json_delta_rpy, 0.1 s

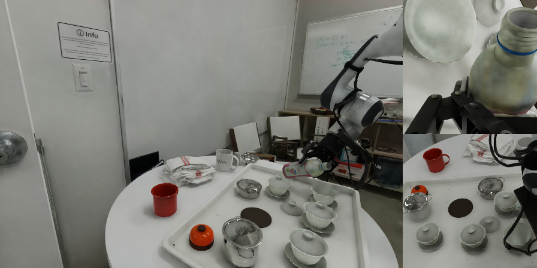R 549 -192 107, 43 44 -79, 66 44 61, 67. Camera 425 611 435, 61 -75 -26, -77 -64 2

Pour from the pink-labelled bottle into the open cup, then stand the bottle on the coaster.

{"arm": {"position": {"x": -3.2, "y": 4.0, "z": 4.5}, "rotation": {"roll": 2.0, "pitch": 3.5, "yaw": 0.3}, "grip": 0.32}}
